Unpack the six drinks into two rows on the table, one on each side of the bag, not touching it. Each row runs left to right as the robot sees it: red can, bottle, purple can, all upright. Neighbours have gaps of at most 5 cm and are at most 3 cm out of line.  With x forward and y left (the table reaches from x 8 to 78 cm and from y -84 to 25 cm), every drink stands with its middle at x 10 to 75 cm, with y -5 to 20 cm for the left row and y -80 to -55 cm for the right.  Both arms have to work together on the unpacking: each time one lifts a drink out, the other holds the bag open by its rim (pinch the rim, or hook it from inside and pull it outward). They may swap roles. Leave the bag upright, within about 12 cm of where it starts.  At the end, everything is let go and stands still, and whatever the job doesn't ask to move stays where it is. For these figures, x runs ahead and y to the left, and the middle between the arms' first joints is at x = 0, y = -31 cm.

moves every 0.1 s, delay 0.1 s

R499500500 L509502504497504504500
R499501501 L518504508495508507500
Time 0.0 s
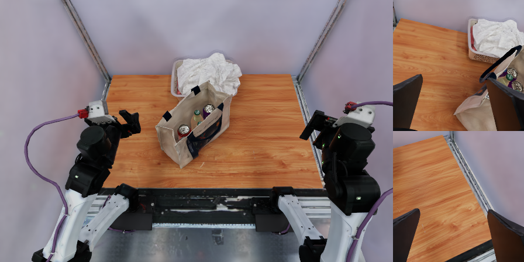C560 R596641335538529588592498461088 L434652355499511599597477503087

L536507515490515513500
R501501500 L549505520488521518500
R503501500499504501500 L562501524487526520500
R503501500499505501500 L569501526486529519500
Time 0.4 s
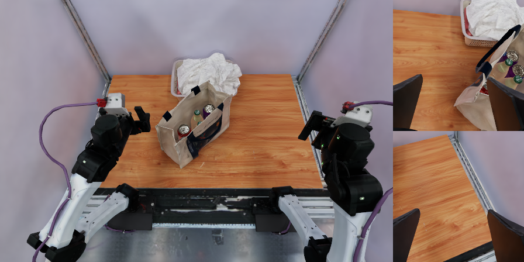C560 R594641336534529589594497465088 L445657361511525596599488492087

R501503502498506501500 L570502525486530516500
R499502503498507502500 L568501522486530512500
R488506510495508504500 L559500516488527508500
R486509514493513505500 L551494510491525505500
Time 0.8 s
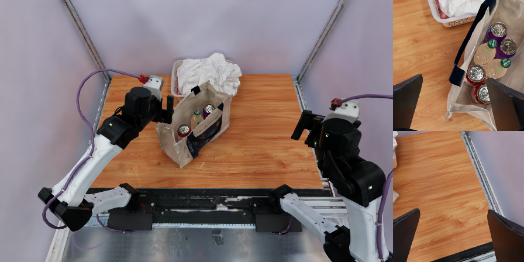C560 R588644339527534590596496472088 L466663372528548583595501468087

R473517523488514507500 L541490505494521503500
R461523529485513509500 L534490503495517502500
R452524531485513512500 L522490499498512501500
R447524530486512514500 L512489497500509500500
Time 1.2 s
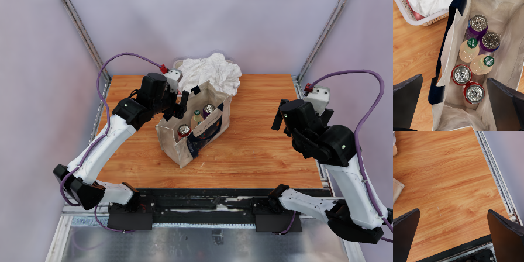C560 R576651349532550580594494466088 L478665376539558572588500453087

R441522527487511518500 L506487495502506499500
R439520524488511521500 L504485496503505498500
R436517523489512525500 L504484498504504498500
R433518523489512526500 L504483498504504498500
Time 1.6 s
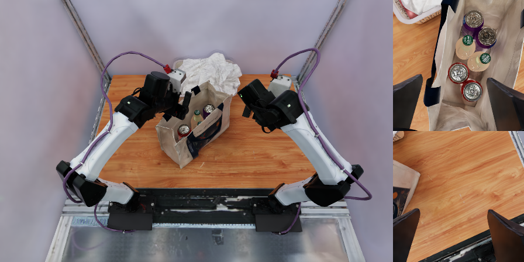C560 R555661361532567567591498459088 L479666376541560569586500449087

R431517521490512528500 L503484499504503498500
R430515520492512530500 L502488499503502498500
R435511517494511529500 L501495498
R440506516496511529500 L500498498
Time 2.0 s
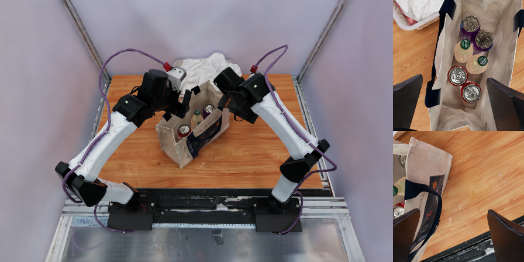C560 R533669370521581555585513449088 L480663376543558569585500447087

R447501515499510526500 L500498499
R452499514501508524500 L499498499
R462496511502507520500
R469494509502505517500
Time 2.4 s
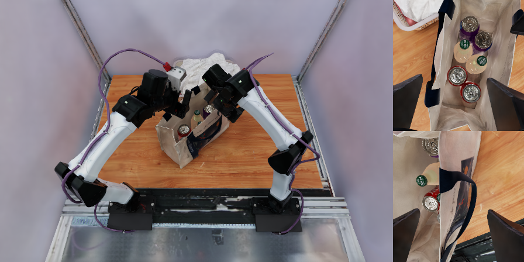C560 R518674374507586550576528441088 L480662376544557569585500447087

R480492507503504512500
R488491505503503508500
R493491503503502505500 L501502501
R496491501502501503500 L501502501
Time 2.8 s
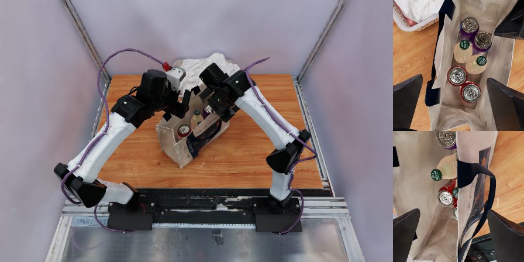C560 R512674376500586550571536439088 L480662375544557570585500447087

R498492500502501502500 L501502501
R498492500 L500502501
R499493500 L500502501
R500494500 L501502501
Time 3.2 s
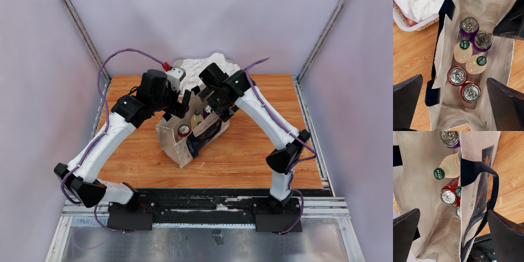C560 R511673376499586551570538439088 L480662375544557570585500447087

R502497500 L500502501
R502499500 L501502501
R502500500 L500502501
R502500499 L500502501
R502500499 L500502501
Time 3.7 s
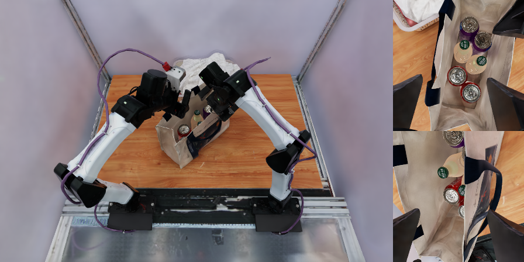C560 R511672376498585552569539439088 L480662375544557570585500447087

R502500499 L500502501
R502500500
L500502501
L500502500
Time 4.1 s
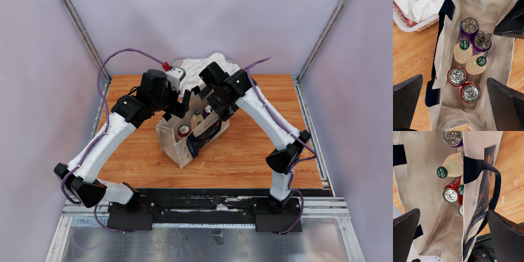C560 R511672376498586552569539439088 L480661375544556570585500447087

L500502500
R505506490496502495500
R509512480492505491500
R509522480492504492495
R508531485494504494495
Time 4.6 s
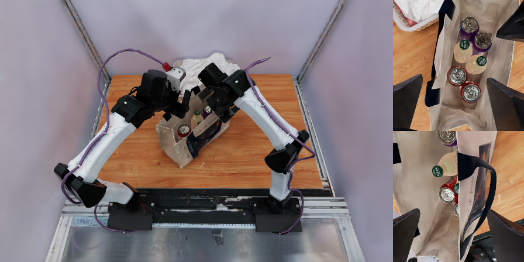C560 R512673374501587549569535437087 L480662375544557570585500447087

R511540491497503496486 L509508503499495501473
R508525495500502499489 L509508503499495501473
R505503500505502503493 L508507503499496500481
R501487504507501506500 L501504504500496500500
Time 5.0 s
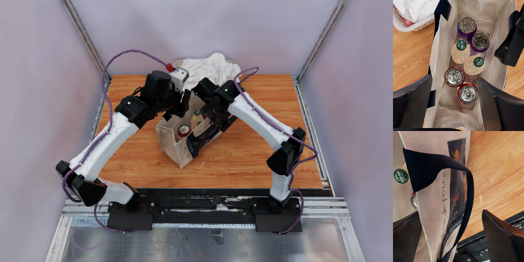C560 R514687369510591541571522433073 L483663375544557569585500447061

R503487503506501505500 L497500504501496499500
R505491500504501503500 L497498503501497499500
R505495499 L496498503501497500500
R504496498 L497497502
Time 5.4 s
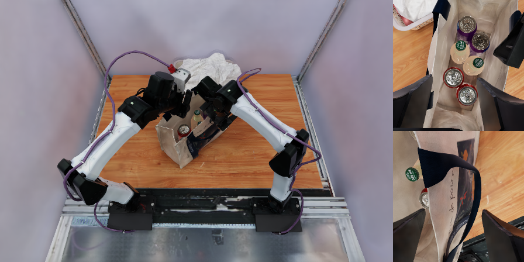C560 R513684370507589545570528434073 L484664375543558570585500448060

R503497500 L498497501
R501498500 L499497501
L499498500
L500498500
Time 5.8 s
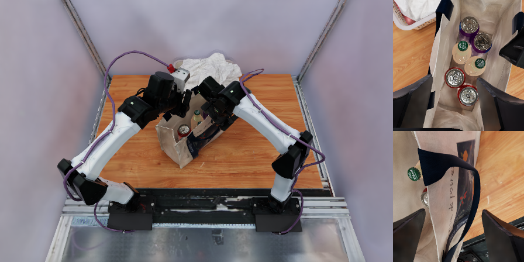C560 R514683370506588546570530435073 L483664376541558571586501449060

L500498500
L500498500
L500498499
L500498499
L501498499
L500498500
L500498500
L500498500
L500498499
L500498500
L500498500
L500498500
R501508499 L501498499
R502515499 L500498500
R506516495500500501485 L500498500
R507509493503500503485
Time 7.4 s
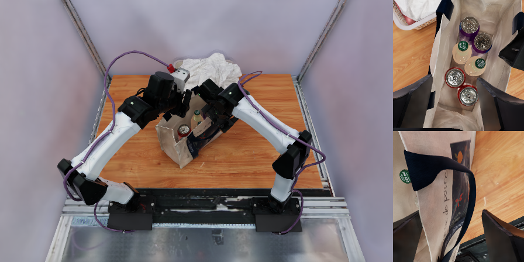C560 R515687369508589544570526434071 L483664376541558571586501449060

R513502488509500510460 L500498499
R518501482514500515466 L500498500
R520502481518500518460
R516502484520500520470
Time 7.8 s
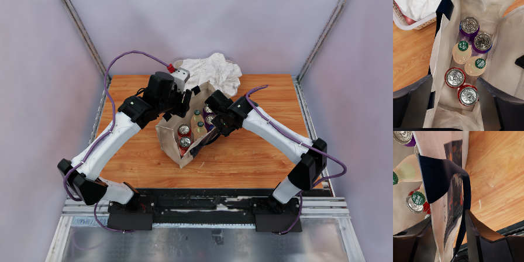C560 R521692363502586550567536435026 L483664376541558571586501449060

R509501491518499518478 L509504502500496499500
R508505493513499513494 L517511505499492499500
R504502497508499507500 L527523511499485500500
R501499499504499503500 L535535517498480500500
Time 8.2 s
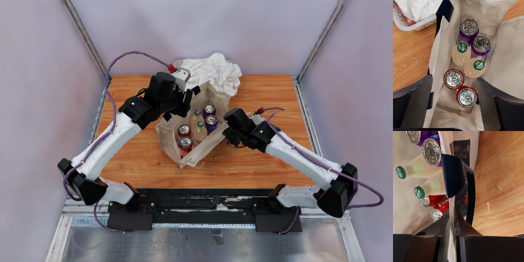C560 R525693359487575565558559443005 L485664376540556572588500452060

R500498500 L533546525497476501500
R500498500 L526550529498473501500
L515548532499474500500
L510546533501475499500
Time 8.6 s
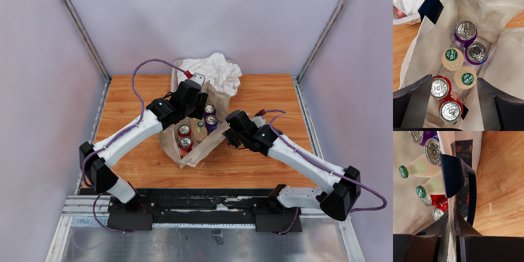C560 R525693359486574566557561444005 L496677381526560576594501467060

R502499499 L505542530501479499500
R502499499 L502540528501482500500
R502499499 L498537522500486501500
R502500499 L496534518499489501500
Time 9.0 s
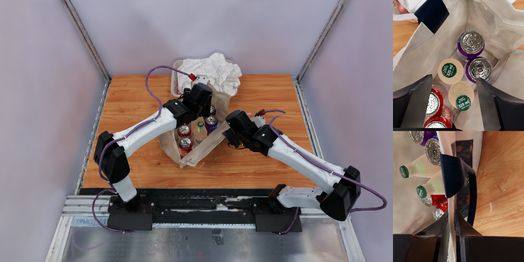C560 R525693359486574566556561444005 L499686389514559579599499483060

R501500499 L495527511499492502500
R501500499 L492522508499493503500
R501500499 L491521505498495504500
R501500499 L491522503498495504500
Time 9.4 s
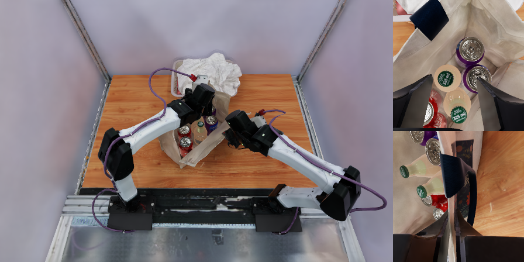C560 R525693359486574566557561445005 L500689392512558581599497488060

R502500499 L491522502497496505500
R502500498 L491523502497496505500
R502500498 L492522501497497505500
R502500498 L493518500497498504500
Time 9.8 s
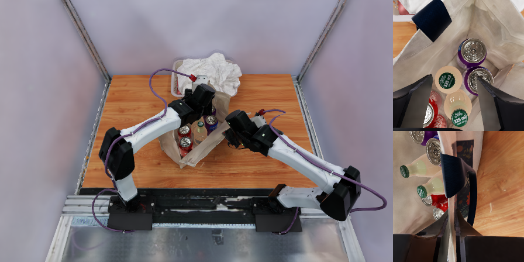C560 R525693360485573566557561445005 L500691392510558581599498490060

R501500498 L496508499
hold
L499498499
L500498499
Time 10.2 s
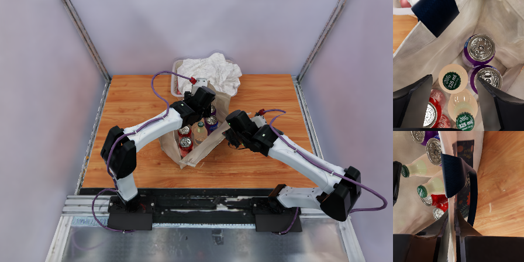C560 R525693359485573566557561445005 L498695392507560580600500491060

L500498499
L500498499
L500498499
L500498499
L500498499
L500498499
L500498499
L499507500
L498515501
L498524501
L499527502
L502522504502500498500
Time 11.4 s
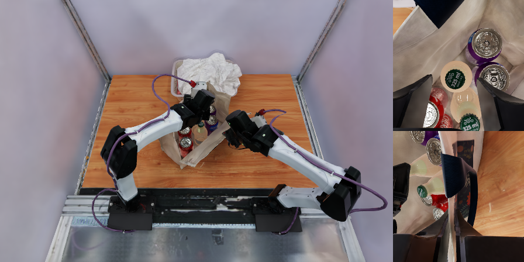C560 R525693359485573566557561445005 L497700391505562579600502492060

L505518505503501497500
L506511506503501497500
L506507506502501498500
L505503505
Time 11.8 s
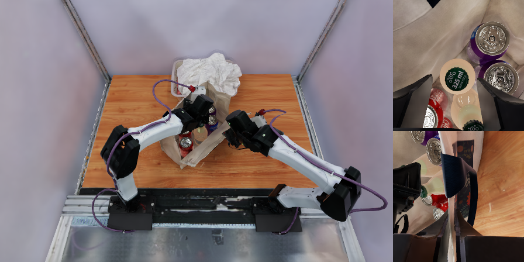C560 R525693359485573566557561445005 L496705391506561579600501492060

L504503504
L504504504
L504504504
L503504503501500499460
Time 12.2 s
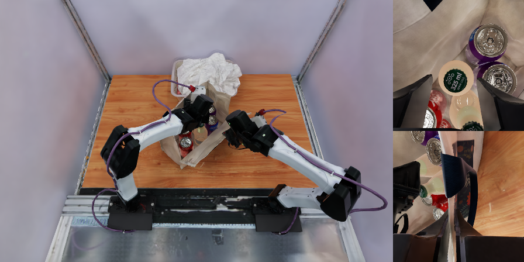C560 R525693359485573566557561445005 L497705392506560580600500492060

L502504502500501500460
L501503501500501500460
L501502500500501500469
L501502500500501500470
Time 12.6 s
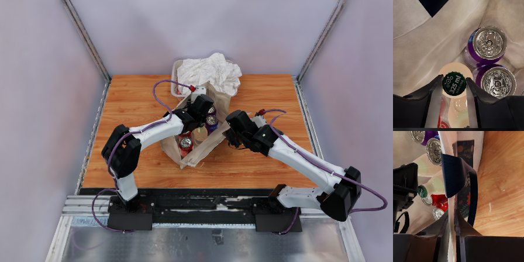C560 R525693359485573566557561445005 L497705393506559580600500492031

L501502499500501500470
L500494499
L500485499
L500468498
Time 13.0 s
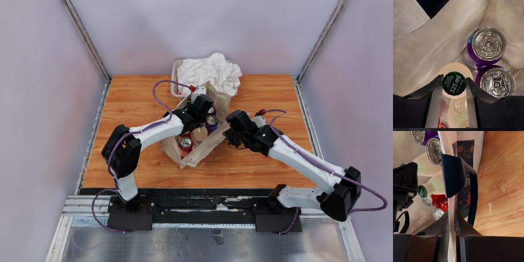C560 R525693359485573566557561445005 L498705393507559581600500492030

L500451498
L500426499
L502404502503500498472
L504385502508501496473
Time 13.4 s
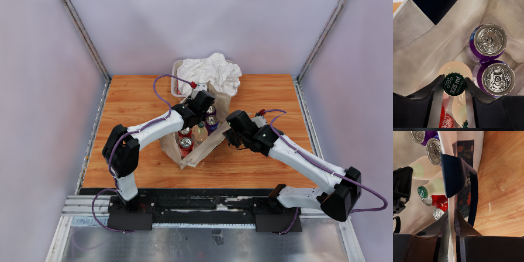C560 R525693359486573566557561445005 L497699392505564577599504490027

L505378501511502495473
L501380495513505496490
L498386491513506498490
L491395485513509498490
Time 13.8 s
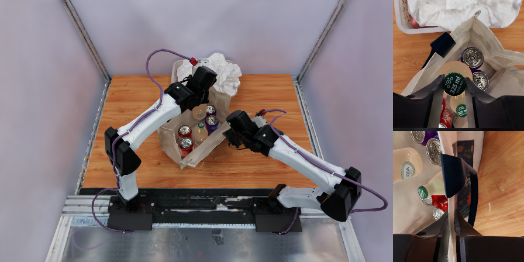C560 R525693359486573566557561445005 L500670394510559580599500488027

L488400481513510497490
L476411477511512496490
L467418475510512495490
L452431476507512494490
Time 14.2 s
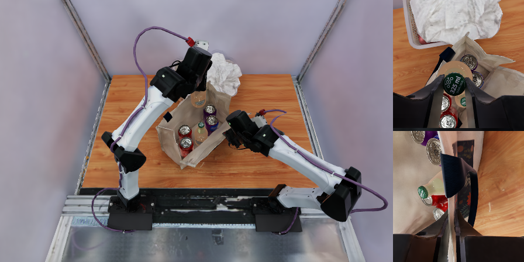C560 R525693359486573566557561445005 L498647391518554582597501478027

L437437478506511494490
L420442482506508495490
L410440482507507495490
L407448487508504496490
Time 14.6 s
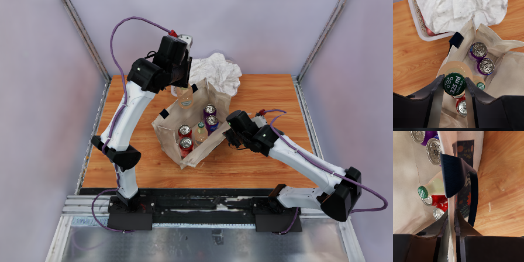C560 R525693359486573566557561445005 L482645390524562575596499470027

L408461493508502498490
L416483500508499501490
L430502503506499501490
L446515508507500499490
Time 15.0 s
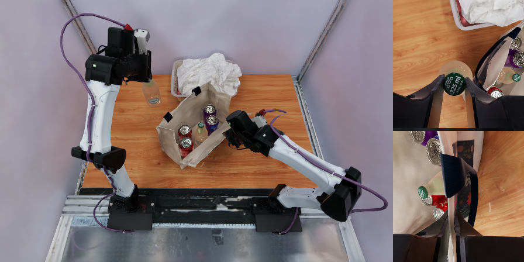C560 R525693359486573566557561445005 L448645391515567573598499480027

L456514517512501497490
L461511525519499496490
L461507530523497497490
L462507533525496499490
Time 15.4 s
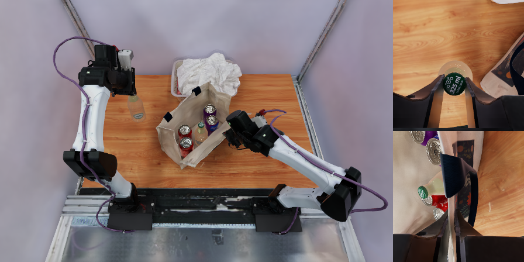C560 R525693359486573566557561445005 L430668392510577563599497487027

L464507535526496500490
L468506536526496500490
L471504536525496501490
L476497535525497501490
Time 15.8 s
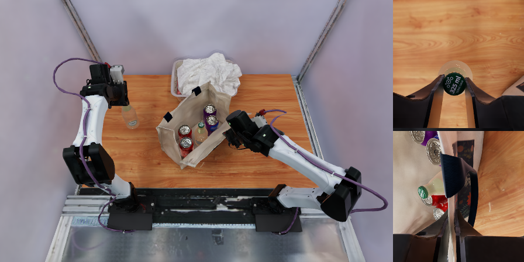C560 R525693359486573566557561445005 L416689396504576565600497497027

L481493536525498502490
L487490534523500502490
L491491532521501502490
L495487529519502502490
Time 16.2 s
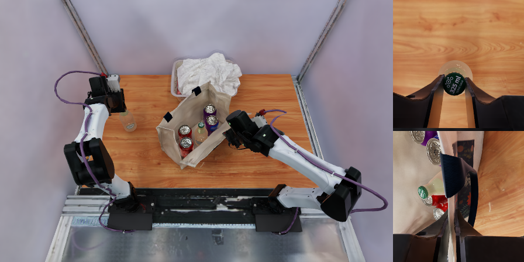C560 R525693359486573566557561445005 L409701399499572569600498503027

L498485526518502502490
L500476524517503501490
L501476519514503501490
L502476515511502501490
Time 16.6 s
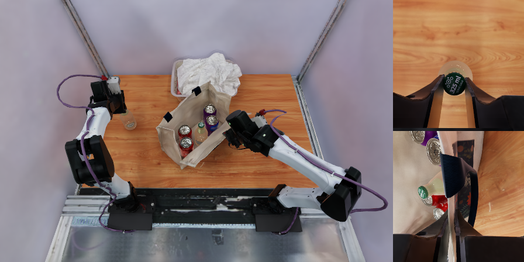C560 R525693359486574566557561445005 L408704402499568574600499503027

L502476514511502501490
L502476514510502501490
L502476513510502501490
L502476513510502500490
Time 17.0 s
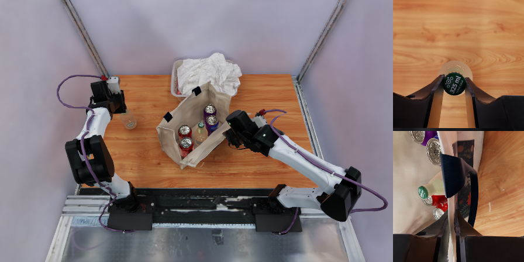C560 R525693359486574566557561445005 L408704403498567574600499503027

L502477512509502500490
L502478511509502501490
L501481508507501501490
L501483506505501501490
